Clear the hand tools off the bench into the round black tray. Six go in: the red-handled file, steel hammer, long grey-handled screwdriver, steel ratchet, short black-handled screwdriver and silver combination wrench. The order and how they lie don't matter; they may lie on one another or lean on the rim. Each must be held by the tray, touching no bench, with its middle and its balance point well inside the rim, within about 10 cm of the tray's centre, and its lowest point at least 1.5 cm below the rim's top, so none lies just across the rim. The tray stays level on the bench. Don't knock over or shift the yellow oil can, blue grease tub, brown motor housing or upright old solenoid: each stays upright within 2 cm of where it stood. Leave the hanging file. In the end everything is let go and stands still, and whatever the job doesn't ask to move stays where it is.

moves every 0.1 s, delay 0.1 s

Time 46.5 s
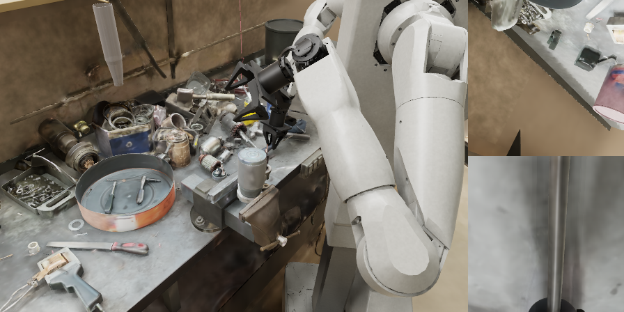C536 R537697539485598485567499425022e599605633 L497602443422561514519544412089e564627348

R489466497499505502490
R487467495498506502490
R485467494497506502490
R484468494497507502490e489487502
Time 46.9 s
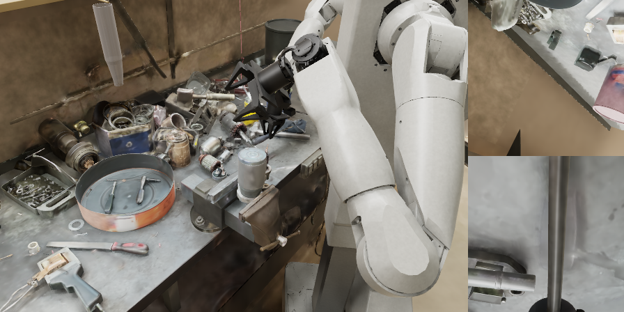C536 R533684536482597483560497420022e598601634 L497602443422561514519544412089e564627348

R483469494498507502490e487487502
R481467493498507502490
R483476495498503503490
R493491498
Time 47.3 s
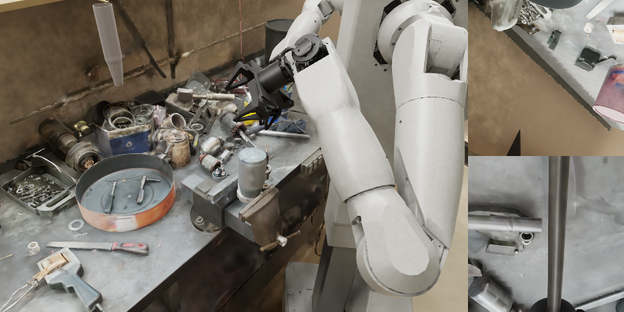C536 R527673535479596483554497416022e595598635 L497602443422561514519544412089e564627348

hold
hold
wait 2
R492499496499504500490
R485498492499508500490
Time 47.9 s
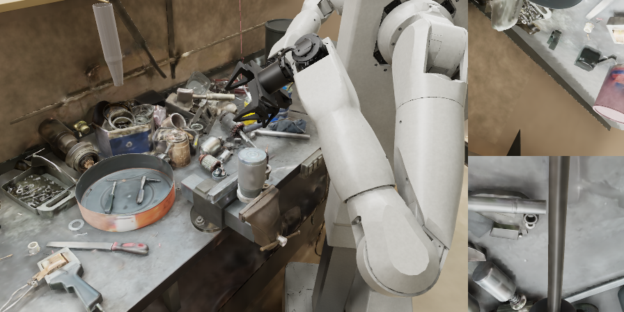C536 R527674535480596483552496415022e593599634 L497602443422561514519544412089e564627348

R474497487499512501490
R468496483499514501490
R466495481498514501490e464508485
R465494480498514501490e464506484
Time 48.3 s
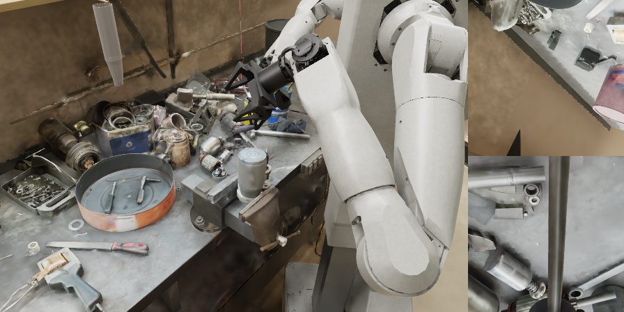C536 R517674530477596485535494406022e584603630 L497602443422561514519544412089e564627348

R463492483498515502490
R462492483498515502490
R466495483498515501490
R466495482498515501490
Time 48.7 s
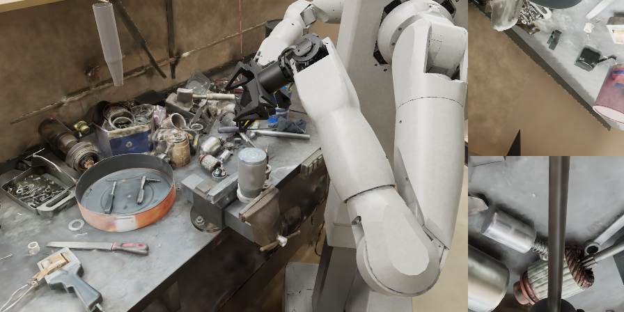C536 R504672524473596489513492401022e572607624 L497602443422561514519544412089e564627348

R466495481498514501490
R466496481498514502490
R466496482497515502490
R467496482497515501490
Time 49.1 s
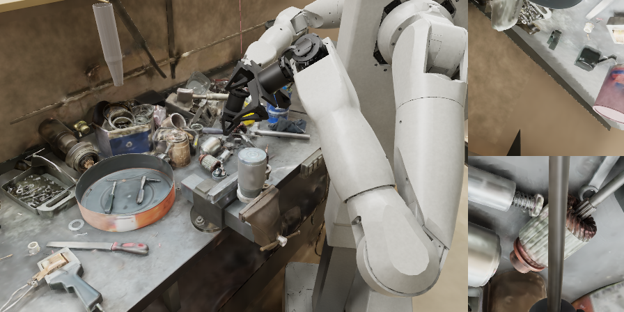C536 R490671518469595492491489401022e562612616 L497602443422561514519544412089e564627348

R467497483497515501490
R468498481497514501490e481517474
R468498481497514502490e483518473
R470500481496515501490
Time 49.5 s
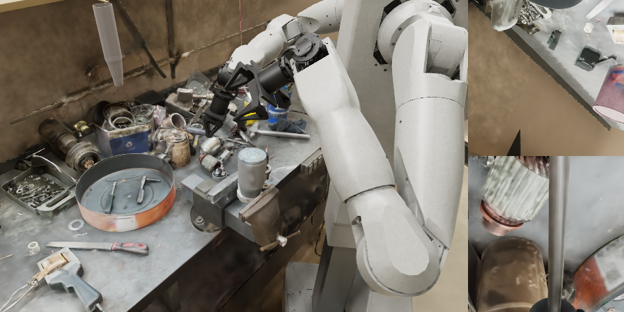C536 R475669513465594495470484406022e554616606 L497602443422561514519544412089e564627348

R472502482497514501490
R470500482497514501490
R468499482496515502490
R467498481496515502490
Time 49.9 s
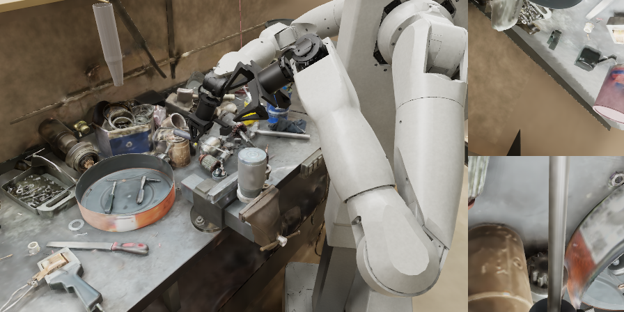C536 R464670507463593498451479415022e547621596 L497602443422561514519544412089e564627348

R468498482496514502490
R469499482496514503490
R468498482496515503490
R468499481496515502490
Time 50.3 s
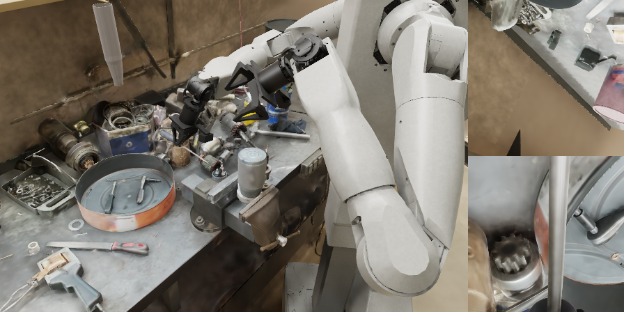C536 R451670501460592502435473429022e540624585 L497602443422561514519544412089e564627348

R468499481496514503490
R469498481495514503490
R468498481495514503490
R467497481495514503490
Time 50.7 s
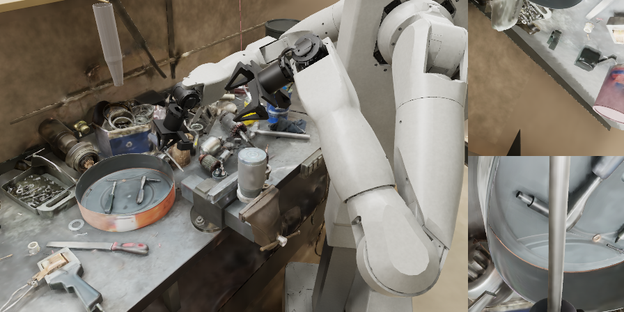C536 R438670496457590505423466446022e535626572 L497602443422561514519544412089e564627348

R468498480495514504490
R467496480495514504490
R467495481495514504490
R467495481495513504490
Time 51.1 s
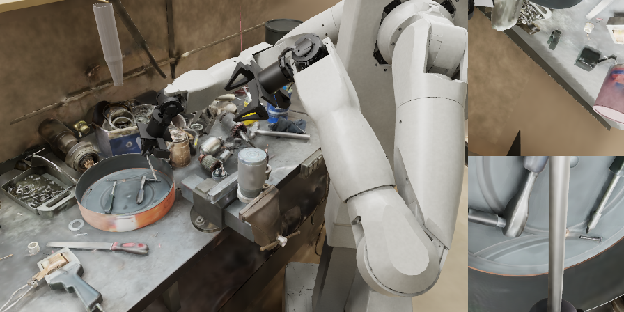C536 R425671490455589508415460466022e530626558 L497602443422561514519544412089e564627348

R467499481495513504490
R468503481494513504490e493499454
R472511482495512504490e497501454
R477520483496511503490
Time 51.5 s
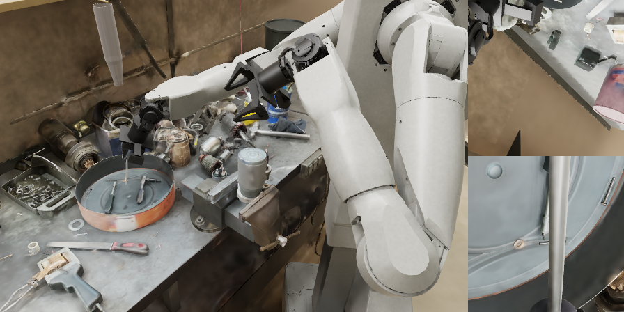C536 R410671485450586511414451486022e527626542 L497602443422561514519544412089e564627348

R487532485497507501490
R493538488497505500490
R498539493498503499490
R500536497
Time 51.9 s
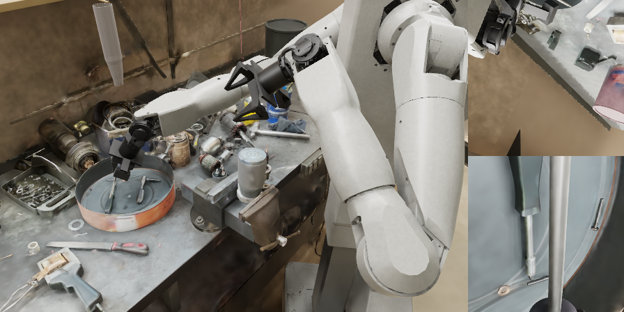C536 R406685481449585513414449495022e527627529 L497602443422561514519544412089e564627348

R501523498
R501518498
R500517497
R500516496
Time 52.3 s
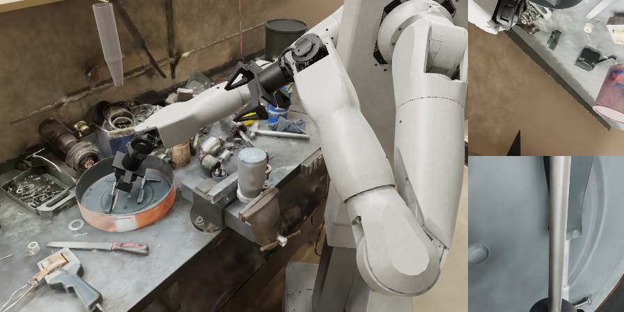C536 R406695483450585514414450495022e529628524 L497602443422561514519544412089e564627348

R501514496
R501509497
R500507497
R500507498e497496499
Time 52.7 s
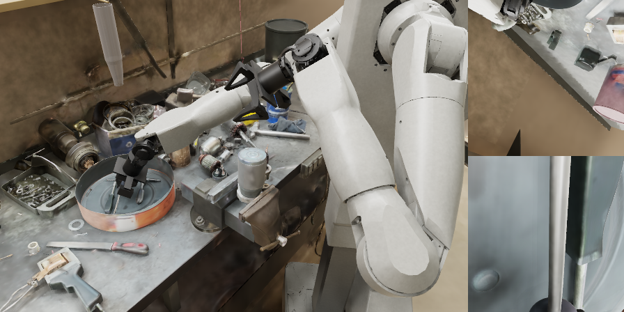C536 R406699482450585513414450495022e529628521 L497602443422561514519544412089e564627348

R500507497e497496499
R498504501
R494500502
R497502500
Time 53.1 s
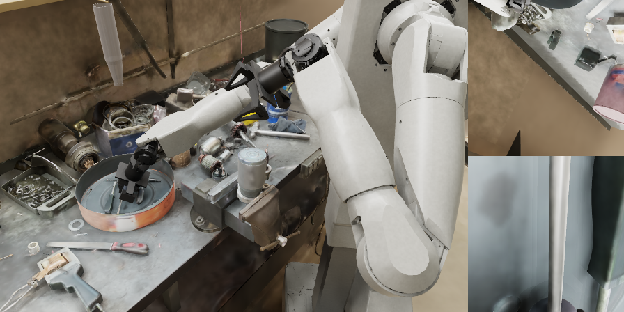C536 R407703482450586513413450495022e529627519 L497602443422561514519544412089e564627348

R498502497
R499500497
R499497496
R499497498
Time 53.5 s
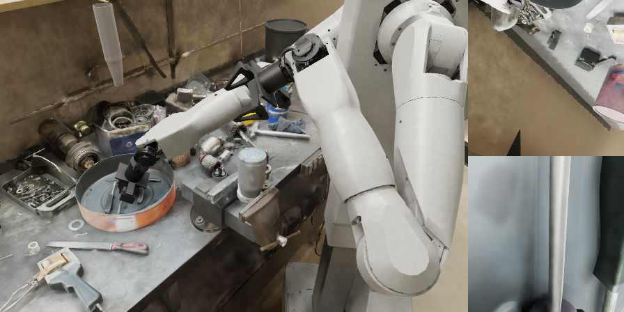C536 R407704482450586513413450495022e529627518 L497602443422561514519544412089e564627348

R499498499
R499498499
hold
hold
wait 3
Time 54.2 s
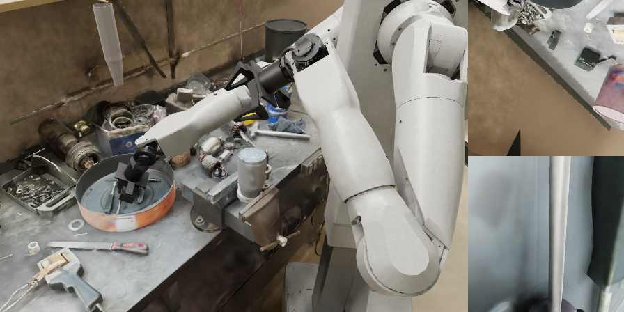C536 R406704482450586513414450495022e528627518 L497602443422561514519544412089e564627348

hold
R500500500500500500514
R500500500500500500514
R500500500500500500512
hold
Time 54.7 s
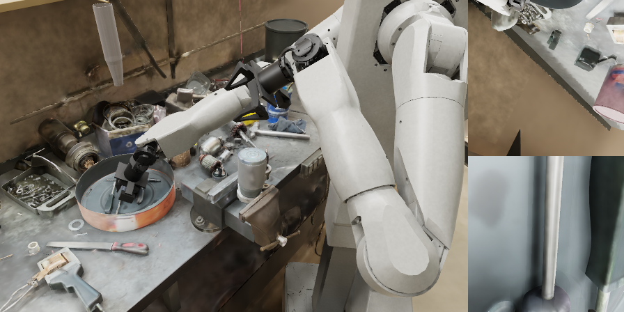C536 R406703482450585513414450495034e528627518 L497602443422561514519544412089e564627348

hold
hold
hold
R505493499
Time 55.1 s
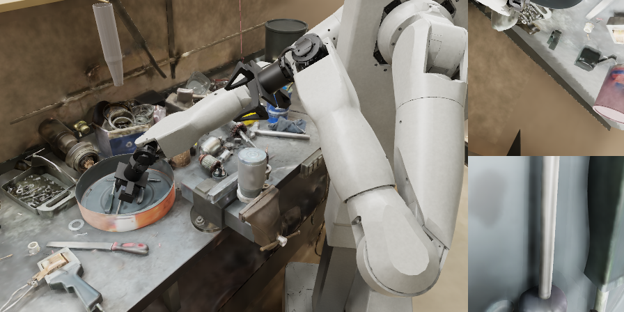C536 R406703482450585513414450495034e528627520 L497602443422561514519544412089e564627348

R509486498
R511476500
R513474505
R509471508
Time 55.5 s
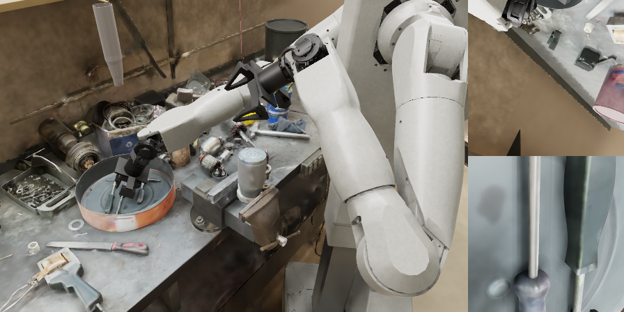C536 R410693478450586511413450495034e529628527 L497602443422561514519544412089e564627348

R503468506
R500465505501500501514
R498460505501500501514
R505463510502498500507
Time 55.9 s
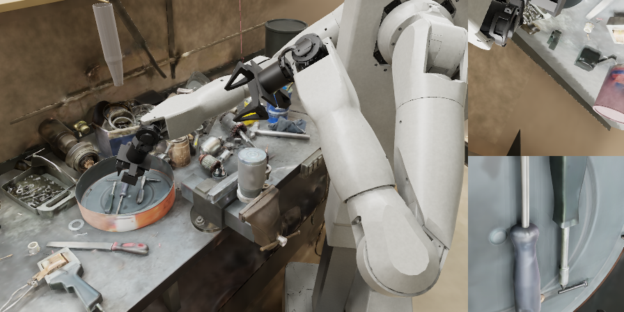C536 R412680479451586511413451495047e527627537 L497602443422561514519544412089e564627348

R511468515503496499500
R518481526504495498500
R522489532504494497500
R526498534504494496500
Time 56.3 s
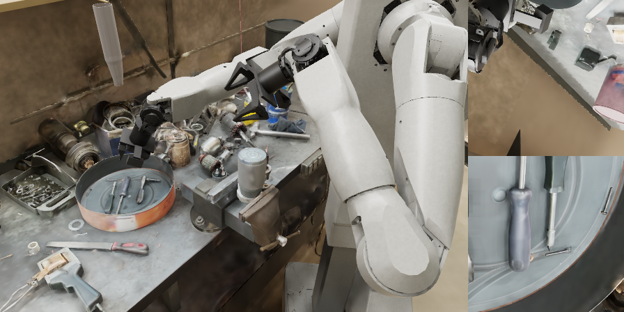C536 R419670484453588510412454486047e527625549 L497602443422561514519544412089e564627348

R527501532504493496500e513508538
R528503529504492496500e515508535
R530507527504493495500
R530507527504493495500
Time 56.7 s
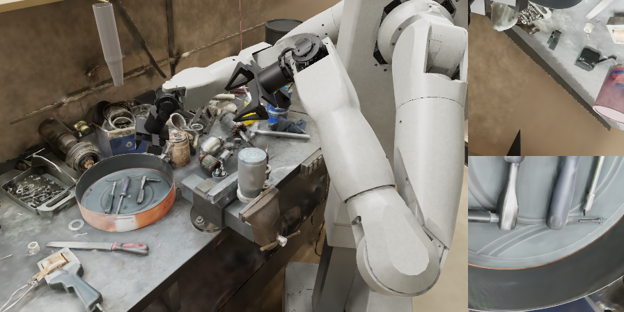C536 R430669494457590510412460474047e532626564 L497602443422561514519544412089e564627348

R529504528503492495500
R529503529503492495500
R529505530504493495500
R530506529503493495500
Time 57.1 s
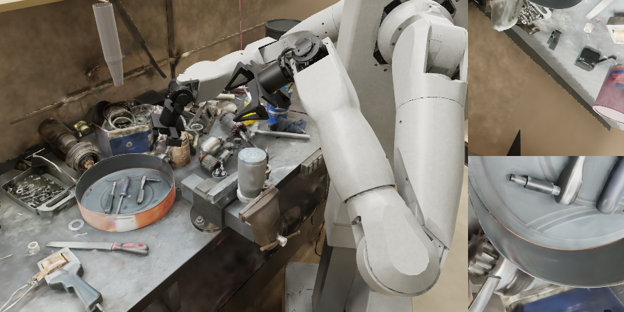C536 R441669504461592509413467463047e537626577 L497602443422561514519544412089e564627348

R531505527503492495500
R531505528503492495500
R530505529503492495500
R530504529503492495500
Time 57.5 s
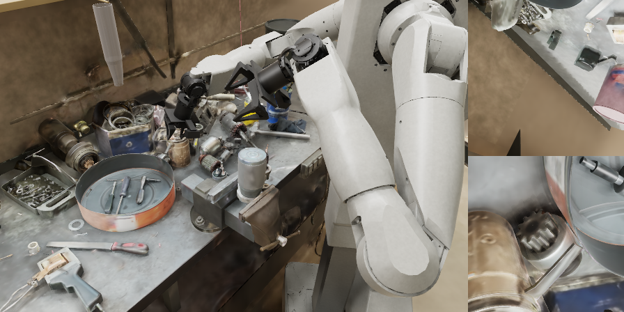C536 R453669513466594507417473451047e544624589 L497602443422561514519544412089e564627348

R531505529503493495500
R531505528503493496500e518487533
R531505527502492495500e519486532
R529502529502492496500
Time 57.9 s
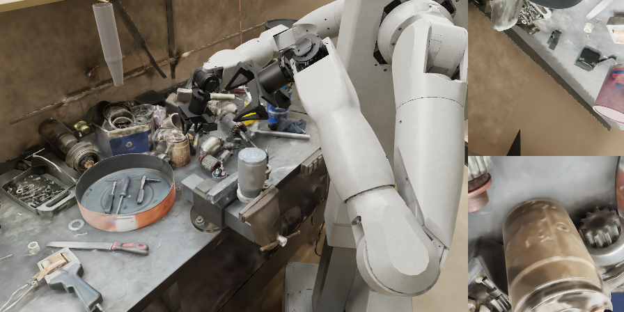C536 R467672522473596506422482440047e552621601 L497602443422561514519544412089e564627348

R524497529502492497500
R528501528502492496500
R529503528502492496500
R531505527502492495500
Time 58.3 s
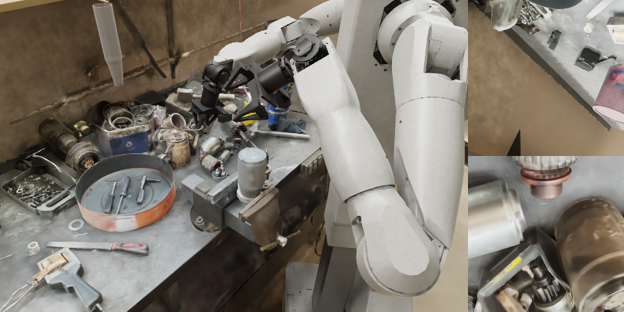C536 R476669532475597505429486431047e560616611 L497602443422561514519544412089e564627348

R531506527502492495500
R531506527501492496500
R531506527501492496500
R532507529502492495500e527483524
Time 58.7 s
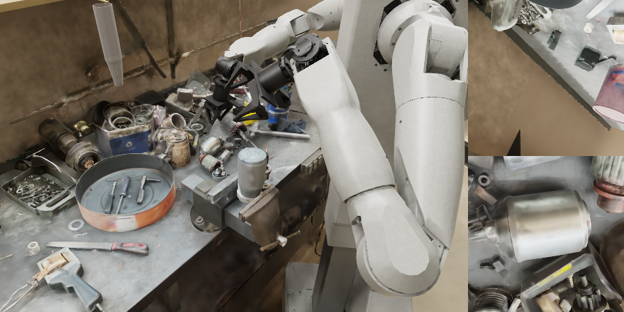C536 R488670541480598504438490422047e570611620 L497602443422561514519544412089e564627348

R531506527501492495500e526482522
R530504527501492496500
R526502528501493497500
R529505528501493496500
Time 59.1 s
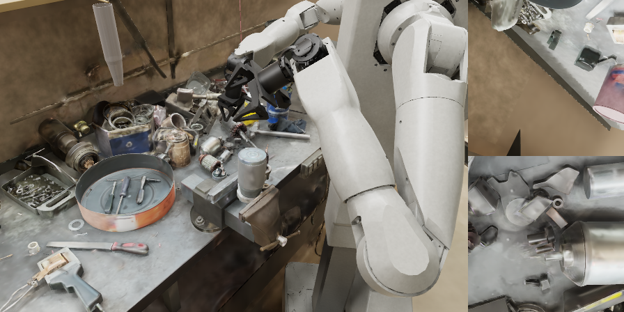C536 R499671550485599503447494415047e581605628 L497602443422561514519544412089e564627348

R531507527501492495500
R533508527501492495500
R531507527501492496500
R531508527500492496500
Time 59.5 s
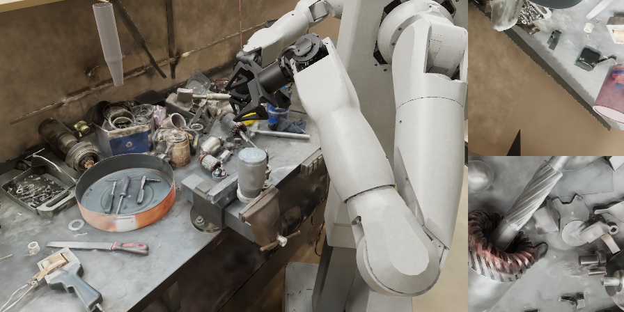C536 R511673559490600502458497409047e592599633 L497602443422561514519544412089e564627348

R531509527500492496500
R531513527501493496500
R530516526501493496500
R528521523500493496500
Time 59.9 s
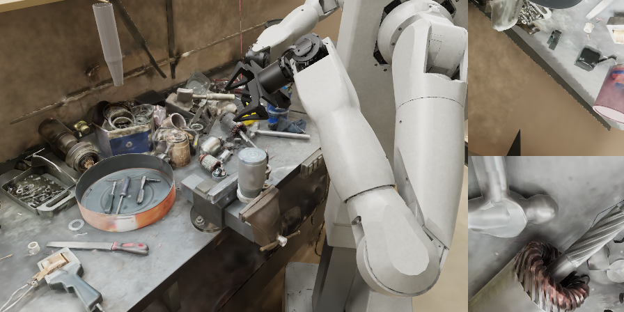C536 R522677569495600500470499405047e602593637 L497602443422561514519544412089e564627348

R524523520500494496500
R516517513501497497500
R510517509
R507518505500499499500
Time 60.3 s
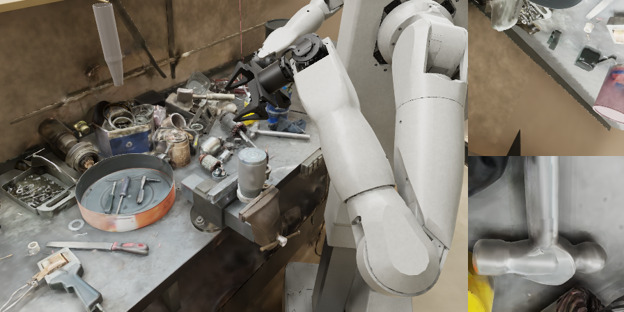C536 R528684574498600501475500403047e608591638 L497602443422561514519544412089e564627348

R508519504500498498500
R508518505
R505511502
R504509500
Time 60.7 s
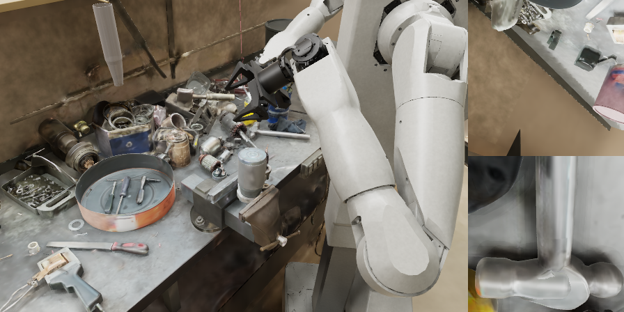C536 R530690576499600501477500403047e608592638 L497602443422561514519544412089e564627348

R503509500
R503511500
R504511500
R503511500
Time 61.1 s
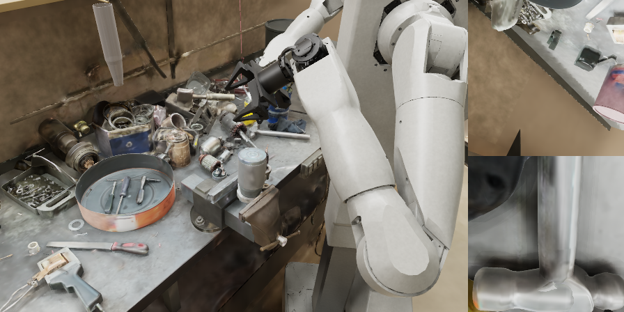C536 R530692576499600501477500403047e608593638 L497602443422561514519544412089e564627348

R503509500
R503506500
R503504500
R502503500
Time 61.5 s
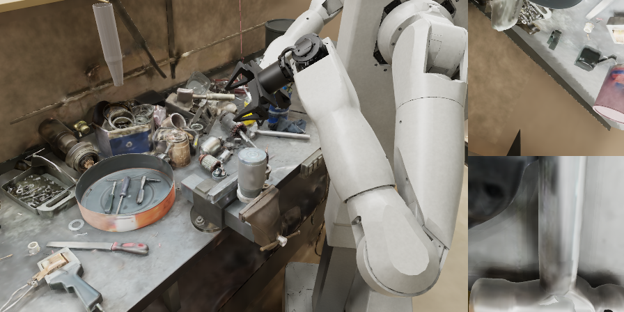C536 R530694576499600500477500403047e607594637 L497602443422561514519544412089e564627348

R502503500
R501502500
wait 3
R506505497
R512509495
